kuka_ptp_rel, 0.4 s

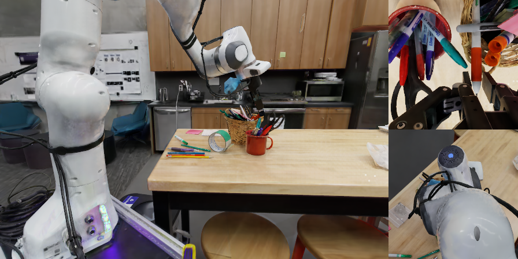R joints -8 10 -10 -121 -12 157 56, 632 -216 154, 35 -25 -91, 85 48 20, 23. Camera -187 -499 317, 76 59 -27, 61 -79 -2

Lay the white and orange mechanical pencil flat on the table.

PTP_REL {A1 -0.12, A2 0.10, A3 0.07, A4 -0.01, A5 -0.03, A6 0.10, A7 -0.02}
GRIP(22.8)
